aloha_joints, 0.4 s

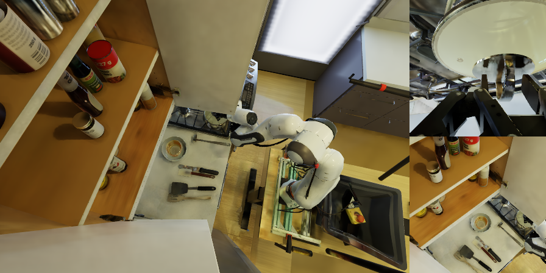R joints -37 22 3 -130 -1 197 0, 582 -383 195, 58 -38 -72, 55 84 0, 45. Camera 506 251 1352, 9 -35 -93, -97 -25 0
[-0.640, 0.377, 0.055, -2.275, -0.024, 3.435, 0.003, 0.50]

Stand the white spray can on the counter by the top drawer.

[-0.612, 0.367, 0.034, -2.276, -0.005, 3.435, 0.003, 0.51]
